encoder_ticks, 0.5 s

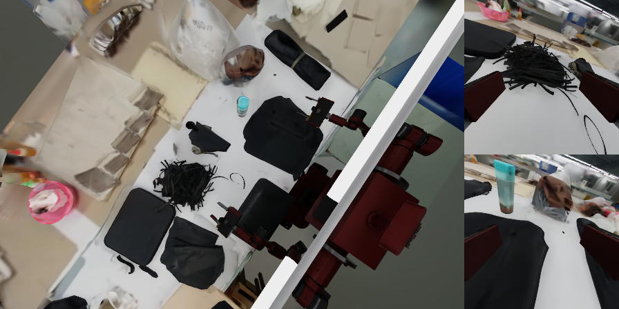R joints 75 -67 -81 -128 19 42 -9, 394 -405 183, 95 3 -32, 13 -95 28, 92. L joints -68 -96 106 -141 19 52 -23, 465 412 166, 93 -2 -37, 10 -95 29, 92. Camera 551 125 1290, 2 -4 -100, -82 -57 0
2899,1288,1128,591,2259,2529,1951,92,1274,953,3256,445,2266,2644,1783,92

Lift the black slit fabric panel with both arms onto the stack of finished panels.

2834,1373,1207,488,2459,2649,2037,92,1300,1154,3143,401,2008,2677,1731,92
